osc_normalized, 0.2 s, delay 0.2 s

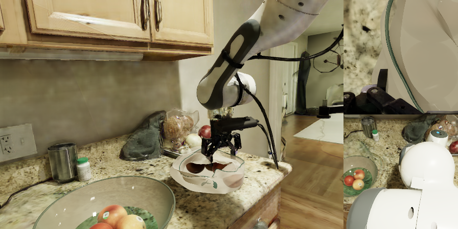R 551 -295 54, -2 0 -100, 64 77 -2, 88. Camera 319 390 366, 53 -83 -17, -85 -53 -6

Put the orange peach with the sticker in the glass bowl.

[0.000, 0.001, -0.034, 0.000, 0.000, 0.000, -1.00]
